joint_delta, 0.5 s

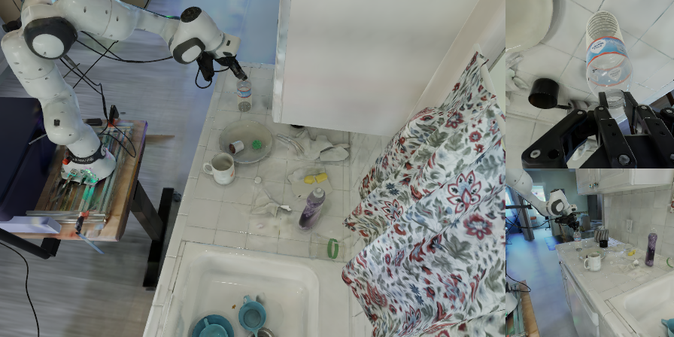R joints 24 3 1 -125 -2 158 3, 605 271 395, 45 19 -87, -39 92 -1, 25. Camera 683 -743 1308, -2 53 -84, 100 4 0

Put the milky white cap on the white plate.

R496500501497520509475529
